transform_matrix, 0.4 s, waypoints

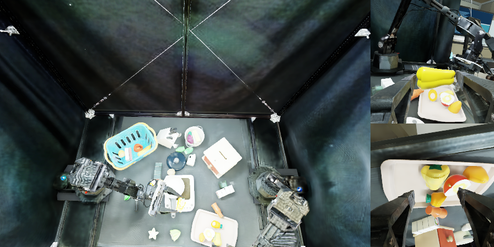R -277 -186 62, 34 8 -94, 8 99 11, 59. L -108 17 179, -22 -94 25, -94 27 20, 56. Camera -173 6 1137, 44 -2 -90, 1 -100 3
right matrix: -0.936 0.080 0.343 -0.277 0.114 0.990 0.080 -0.186 -0.333 0.114 -0.936 0.062; gripper: 0.059
left matrix: 0.255 -0.941 -0.221 -0.108 0.193 0.273 -0.942 0.017 0.947 0.198 0.252 0.179; gripper: 0.056

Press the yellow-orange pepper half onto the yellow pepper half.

right matrix: -0.938 0.025 0.346 -0.274 0.058 0.995 0.084 -0.186 -0.342 0.099 -0.934 0.061; gripper: 0.060
left matrix: 0.252 -0.942 -0.221 -0.108 0.192 0.272 -0.943 0.017 0.949 0.195 0.249 0.178; gripper: 0.049
